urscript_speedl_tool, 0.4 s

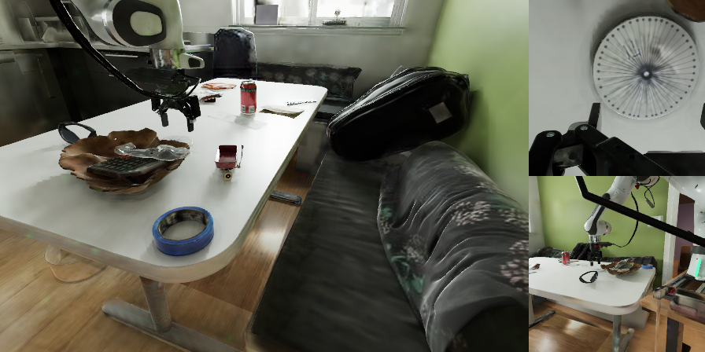R -249 267 732, -1 100 0, -93 -1 38, 89. Camera 307, 1 50 87, 100 -3 0

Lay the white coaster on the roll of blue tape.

speedl(in_tool([0.002, -0.001, 0.040, 0.01, 0.00, 0.00]), a=5)
rq_move(0)
